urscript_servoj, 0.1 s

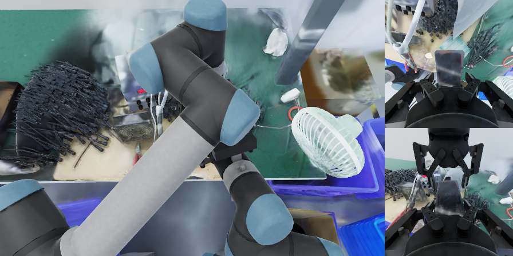R joints -194 -132 129 -141 -64 -18, 394 -97 165, 81 26 -53, 31 -95 0, 77. L joints -226 -77 55 -64 -99 -66, 447 -79 183, -17 -5 -98, 34 -94 -1, 85. Camera 142 -37 748, 42 0 -91, -1 -100 0
servoj([-3.3800, -2.2961, 2.2513, -2.4595, -1.1158, -0.3180]) # right
rq_move(24) # right
servoj([-3.9498, -1.3360, 0.9653, -1.1255, -1.7272, -1.1544]) # left
rq_move(0) # left

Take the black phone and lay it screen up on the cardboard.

rq_move(52) # right
servoj([-3.9489, -1.3596, 1.0495, -1.1910, -1.7309, -1.1460]) # left
